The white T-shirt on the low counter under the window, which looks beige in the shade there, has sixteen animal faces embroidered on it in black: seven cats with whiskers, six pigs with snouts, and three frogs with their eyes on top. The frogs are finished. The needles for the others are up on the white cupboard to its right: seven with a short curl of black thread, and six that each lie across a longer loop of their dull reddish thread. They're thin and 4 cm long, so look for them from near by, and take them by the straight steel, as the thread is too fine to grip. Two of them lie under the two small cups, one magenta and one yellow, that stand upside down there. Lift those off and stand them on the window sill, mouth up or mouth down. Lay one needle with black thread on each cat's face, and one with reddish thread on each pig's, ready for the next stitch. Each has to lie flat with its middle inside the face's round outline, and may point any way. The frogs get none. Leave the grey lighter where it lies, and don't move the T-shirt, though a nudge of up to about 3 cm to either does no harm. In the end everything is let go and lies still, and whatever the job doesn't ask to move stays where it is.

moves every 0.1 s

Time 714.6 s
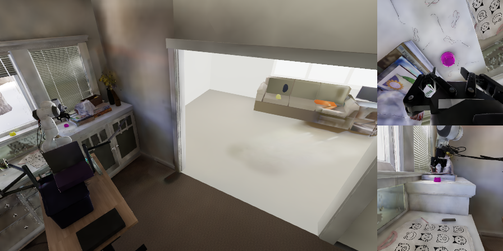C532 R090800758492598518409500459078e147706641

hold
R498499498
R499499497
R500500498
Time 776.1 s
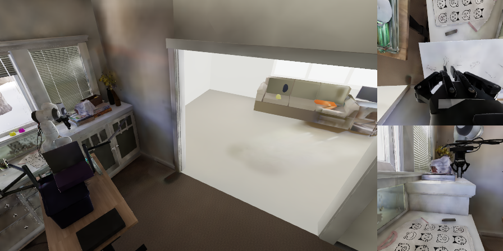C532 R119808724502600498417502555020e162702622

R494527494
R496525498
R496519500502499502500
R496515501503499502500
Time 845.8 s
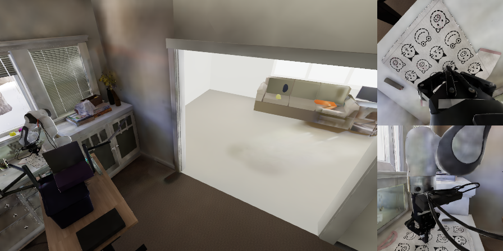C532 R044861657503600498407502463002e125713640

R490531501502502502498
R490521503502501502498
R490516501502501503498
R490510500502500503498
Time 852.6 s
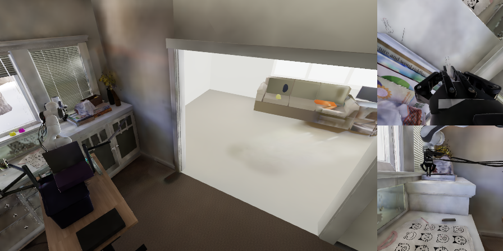C532 R076807776501600504400501494020e134727669

R502526490
R502524493
R502520495
R501515497
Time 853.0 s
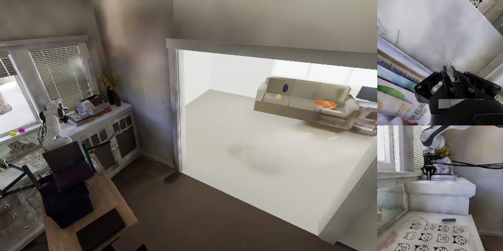C532 R076815774501600502400501493020e134727669

R501511499
R501509500503501501500
R501508500503501501500
R501507500
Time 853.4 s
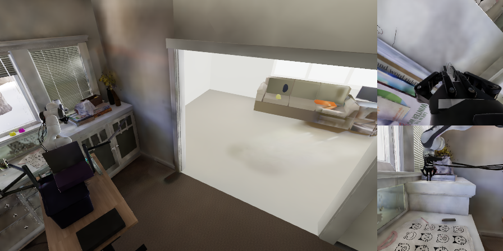C532 R076816773501600503400501493020e134727669

R501508500
R501508499
R502509499
R502509499502501501492
R502510499502501501492
R502509499502501500488
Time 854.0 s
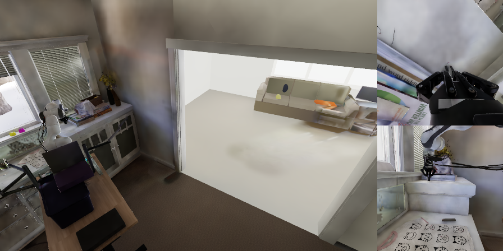C532 R076816774500600503400500493011e134727669

R504509499502501500493
R504508499502501500490
R504507499502501500495
R504507499
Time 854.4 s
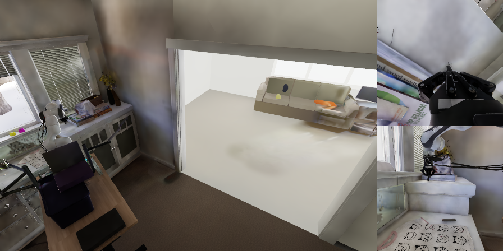C532 R075816774499600504400500493000e135726669

R505507499
R505499499
R505491499
R505480499
R504469498
R503464497
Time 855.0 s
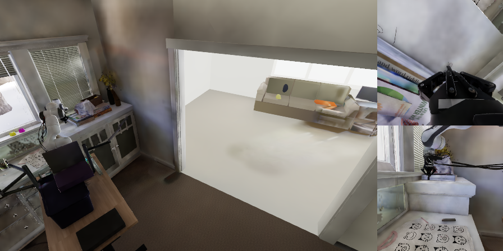C532 R076813774499600505400499494000e135725668

R503462496
R502469496
R501477497
R501486497
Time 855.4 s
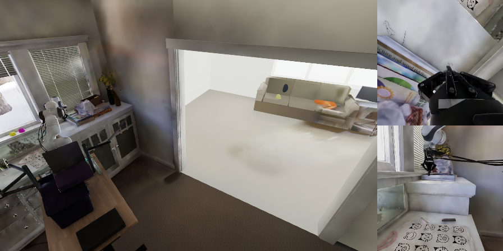C532 R077805774499600505400500494000e136724666

R500492498
R500495497
R500495497
R500495498
R500495498
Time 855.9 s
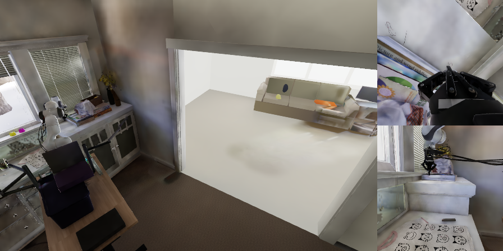C532 R077804774499600505400500494000e136723666

R499496498
R499497499
R499498499
hold
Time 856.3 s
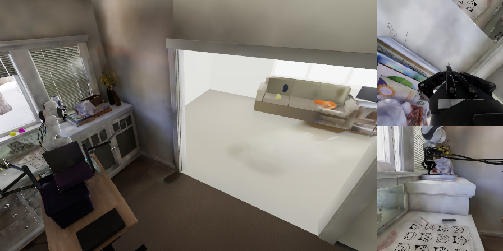C532 R076803773500600505400500494000e136723666

hold
hold
hold
R497500492
R492500483
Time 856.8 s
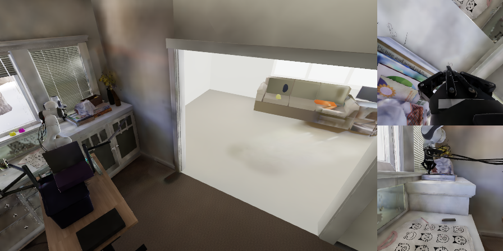C532 R076803773500600505400500494000e135723666

R483501465
R476501449500499499500
R469501432
R464500421501498500500
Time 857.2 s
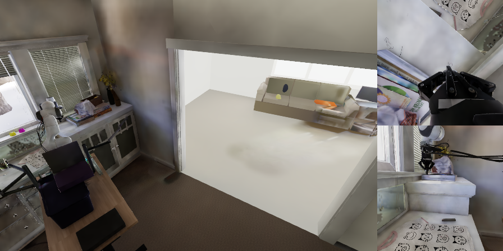C532 R068803760501600502400501493000e135719660

R462502414502497501500
R462504412503497501500
R464513413503497501500
R466521415503497501500
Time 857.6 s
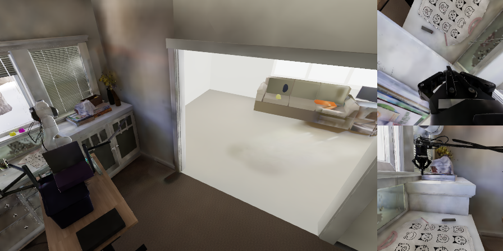C532 R056803738501600502401501490000e135713649

R469534420503496501500
R470544424503496501500
R472553429503496501500
R473558433503496501500
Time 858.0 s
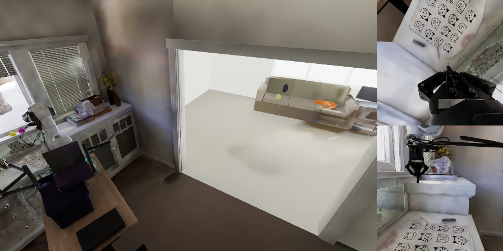C532 R045816711501600501401501486000e134710641

R474561436504496501500
R473561439504496501500
R470563439504496501500
R468563440504496501500
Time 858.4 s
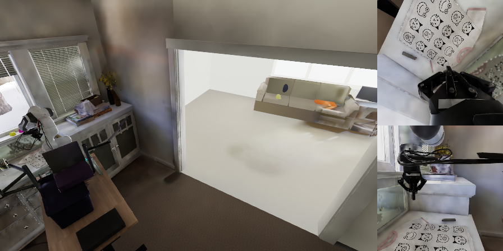C532 R037832691501600502401501483000e130711640

R466564440503496501500
R465565440503496501500
R469564449502497502500
R474564459502498502500
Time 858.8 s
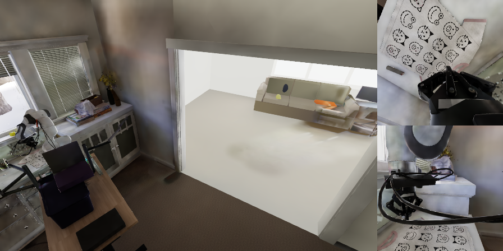C532 R029850673502600503402502481000e121716641

R482556475502498502500
R487549487502498502500
R490537497502499502500
R491527501502499503500
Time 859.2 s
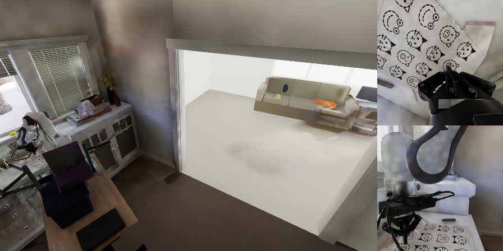C532 R027864667502600503402503481000e113722643

R491519502502498503500
R491514501502498503500
R491509499502498502500
R491506498502498502500
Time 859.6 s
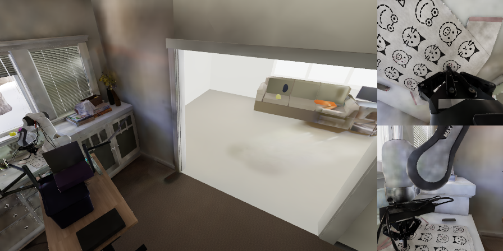C532 R027867668502600503402502481000e111724644

R492505498502498502500
R493504498502498502500
R494504499502498502500
R494504499
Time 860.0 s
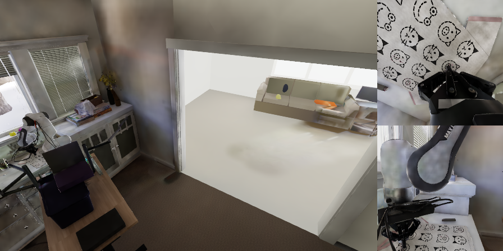C532 R026867668501600505402502480000e111724644

R496504499
R498502499
hold
hold
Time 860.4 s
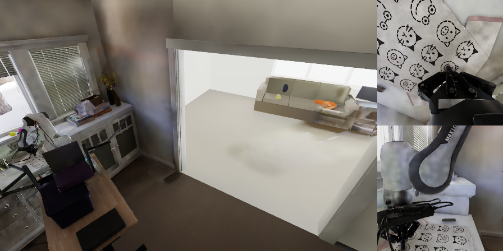C532 R025868667500600505402501479000e110725644

hold
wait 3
R501498500500500500520
R501498500500500500520
R501488500499501500516
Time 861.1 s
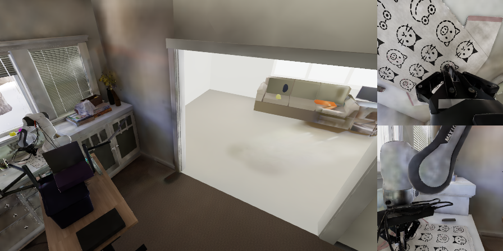C532 R025868667500600505402501479017e111725644

R502478501499501500507
R508459506499503500500
R516443510499504499500
R534432521498506499500
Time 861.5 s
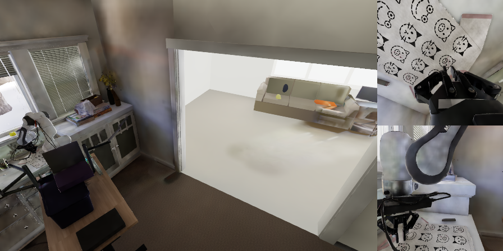C532 R024859671498600506401499483021e115721643

R549427529497506498500
R562427535497507498500
R567428537496508498500
R568430535496509499500
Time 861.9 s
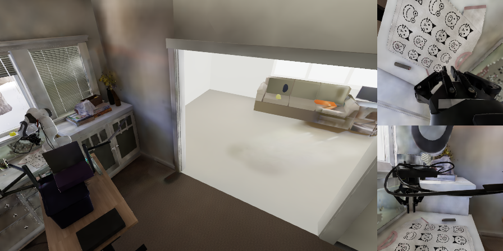C532 R036839686499600506400500492021e129711638

R566432533496509499500
R565433533496509499500
R563434532496510499500
R562435533496510500500
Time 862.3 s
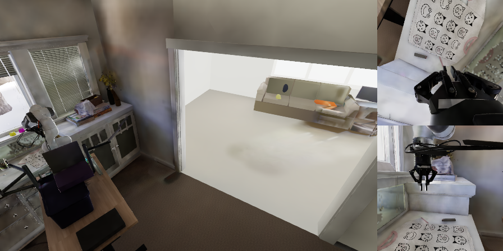C532 R053819700501600506400500504021e141705632

R560436534495510500500
R561442538495510501500
R561448541495510501500
R563463546494510501500
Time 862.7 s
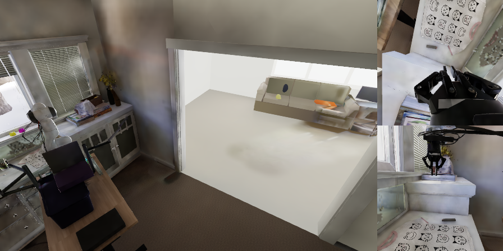C532 R072802715502600506401501517021e150703627

R565475549494509502500
R565489552494508502500
R565497554494508502500
R562503554494507502500
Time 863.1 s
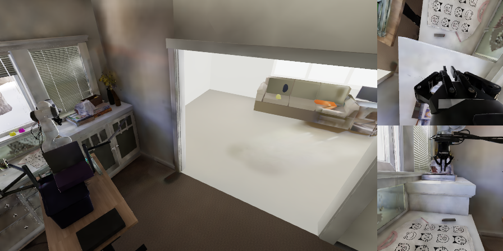C532 R090796731502600505404500527021e153703629

R559505555494506502500
R549506549494504502500
R540505543494503502500
R526503531495501502500
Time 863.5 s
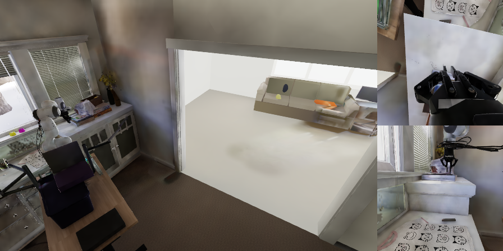C532 R110798749502600504406501535021e152705637

R516502522495500502500
R507501513495499502500
R503500507496498503500
R499500503496498503500
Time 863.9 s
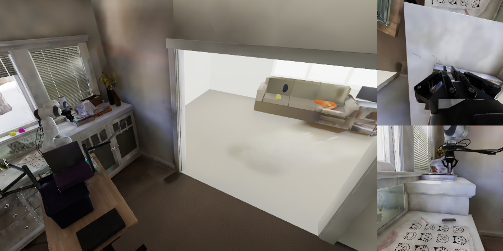C532 R114798755503600503407502537021e151706641

R498500500496498503500
R497500498496498503500
R497500498496498503500
R497500498496498503500
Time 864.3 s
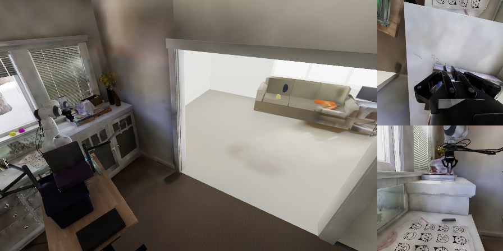C532 R114798755502600502407501536021e151706642

R498500499497498502500
hold
hold
hold
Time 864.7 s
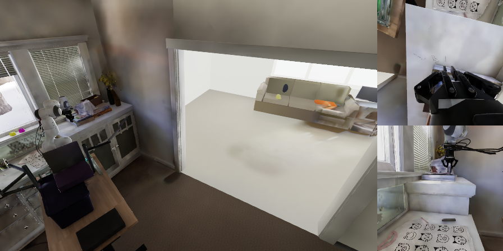C532 R114798755501600500406501535021e151706643

hold
hold
hold
R498506494500497500500
R495513490500494500500
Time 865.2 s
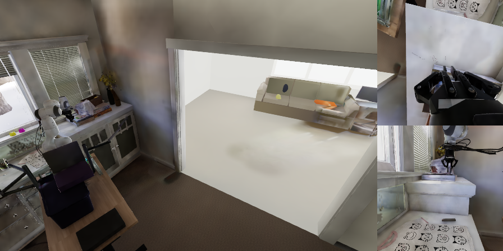C532 R114799754501600499406501534021e151707643

R495520489500494500500
R495526489500495500500
R495528494501497501500
R496528497502498501500
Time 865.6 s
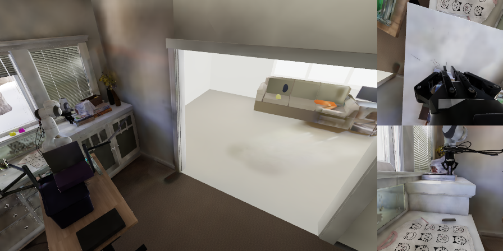C532 R113804752501600497404502529021e150707644

R496522499503499501500
R497516500503499501500
R496517500503500501500
R496521500503500501500
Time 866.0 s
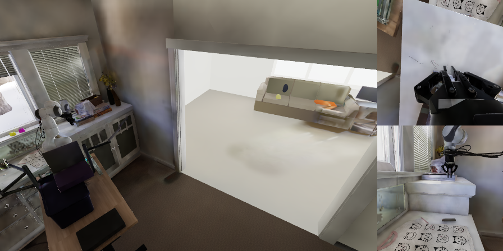C532 R113809752501600497404502529021e150707645

R497523499503500501500
R497523499
R497519499
R497515499503500501500
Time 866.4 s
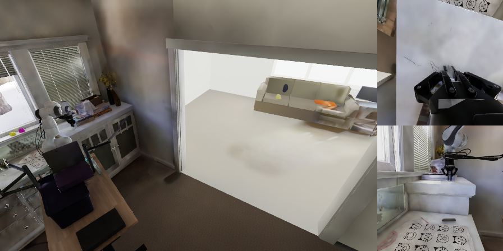C532 R113815752501600497404502529021e149708646

R496512500503500501500
R496510500503500501500
R497509500503500501500
R497508499503499501500
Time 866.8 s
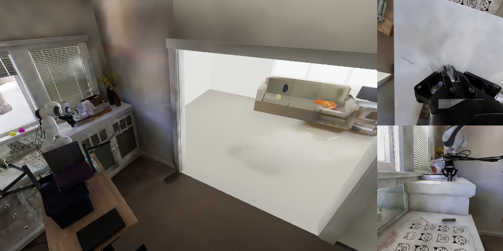C532 R113816752501600497404502529021e149708647

R497508499503499501500
R497508499
R497509499503500501492
R497509499503500501492
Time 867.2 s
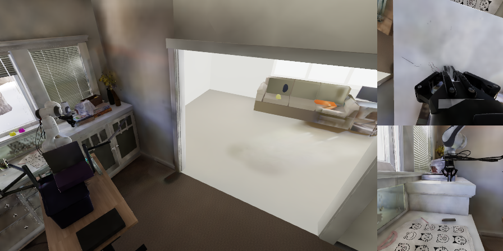C532 R113816752501600497404502529015e149708647

R497509498503500501487
R498508498502500500493
R498508497502500500490
R499507497
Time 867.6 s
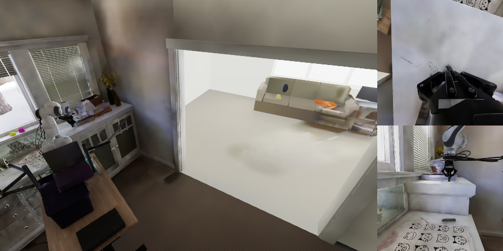C532 R113817752500600498404501529003e149708647

R500507497501500500495
R500507496
R500499496
R500491496
R500480496
R500469496
R500462496
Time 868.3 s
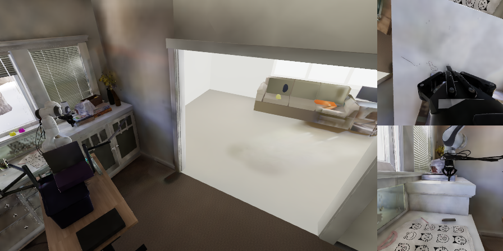C532 R112814753500600499404500529002e149708646

R500458496
R501463496
R501470496
R501480496
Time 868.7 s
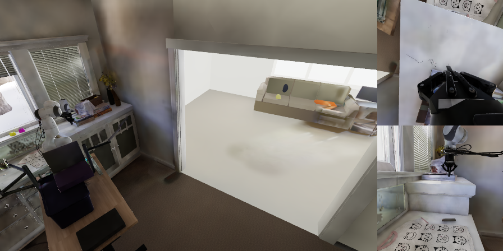C532 R112806752499600500404499529002e150707643

R501486496
R501490496
R501490497
R501490497
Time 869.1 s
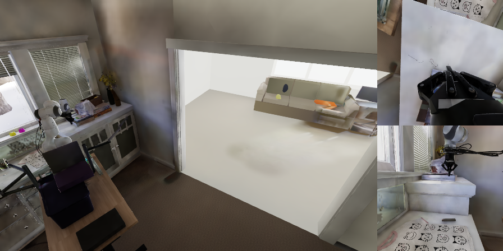C532 R112805752499600499404499529002e150706643

R501491498
R501493498
R502496499
R502499500
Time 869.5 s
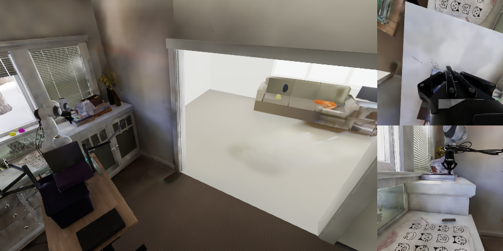C532 R112803751499600499404500528002e151706642

R502501500
R502502500
R501502500
hold
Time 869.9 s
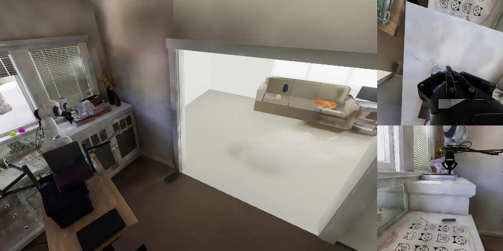C532 R113803751500600499404500529002e151706642

hold
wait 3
R495501492
R491501484500499500498
R481501468501497500498
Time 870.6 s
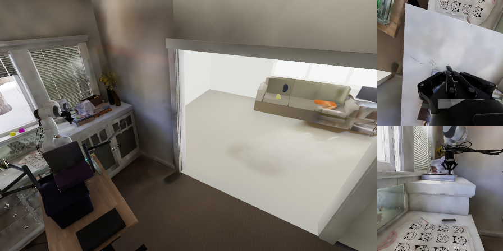C532 R111804749501600498404501528002e151706641

R473499453501495500498
R464497436502493500498
R459495425502492501498
R457497419503490501498
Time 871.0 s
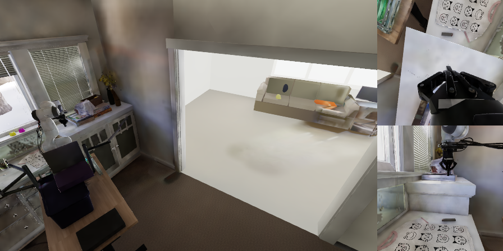C532 R102804735502600496403503523002e152704634

R458499417504489502498
R460508418504489502498
R461516420504488502498
R462529425503488503498
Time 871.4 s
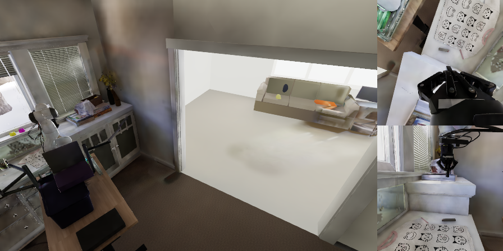C532 R088807707503600498400504509002e156702621

R463539429503488503498
R464549433502488504498
R465555436501488504498
R465558438500489504498
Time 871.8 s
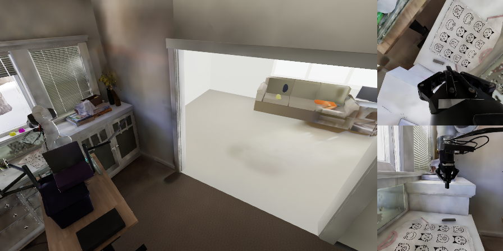C532 R078820686504600500400504495002e156701617

R464559439500490504498
R462561440500491504498
R460562441500491503498
R460563441499493503498
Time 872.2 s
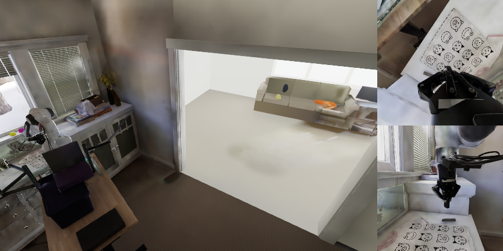C532 R069838667503600501401503484002e150702619

R460563443499494503498
R465563454499496502498
R471563464
R479556479
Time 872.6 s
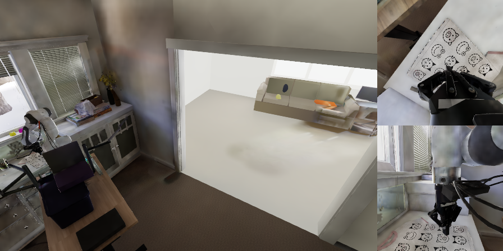C532 R061855652503600501402503479002e138706627

R483549489
R485536498
R487527503
R488518504
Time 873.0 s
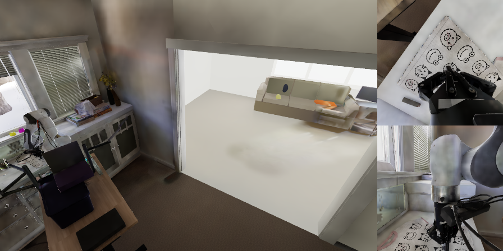C532 R060866649503600500402503479002e129710634

R490513504
R491508503
R491505503
R492503503
